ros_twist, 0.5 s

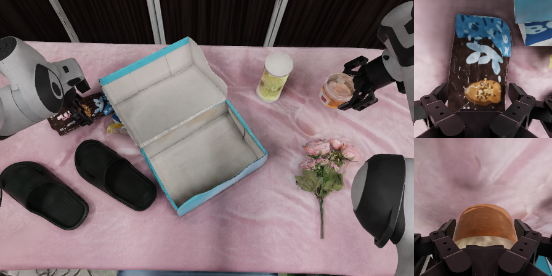R 690 -380 81, -3 50 -87, -100 -6 0, 81. L 627 372 15, 9 -15 -99, -83 -55 1, 85. Camera 217 -12 850, 38 1 -93, 5 -100 1

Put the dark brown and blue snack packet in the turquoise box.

right_twist: {linear: {x: 0.002, y: 0.000, z: 0.125}, angular: {x: 0.00, y: 0.00, z: 0.00}}
right_gripper: {position: 0.041}
left_twist: {linear: {x: 0.000, y: -0.001, z: -0.003}, angular: {x: 0.00, y: 0.00, z: 0.00}}
left_gripper: {position: 0.085}
